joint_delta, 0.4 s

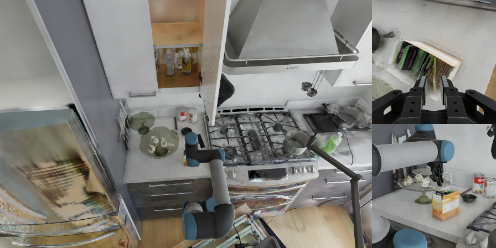R joints -205 -121 124 -115 -91 74, 381 -40 209, 33 -19 -92, -92 13 -36, 18. Camera -434 442 1503, 59 -32 -74, -48 -88 0

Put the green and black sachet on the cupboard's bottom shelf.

R503521530450497508501
